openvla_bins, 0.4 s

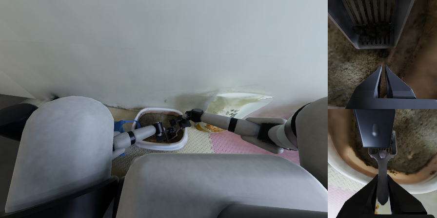R 136 141 716, -11 66 74, -27 -74 62, 21. L -24 243 745, 9 67 73, 25 70 -67, 9. Base. Camera 753, 1 -69 -72

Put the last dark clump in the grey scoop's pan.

125 133 134 132 133 123 0 132 133 133 128 127 128 23 128 128 128
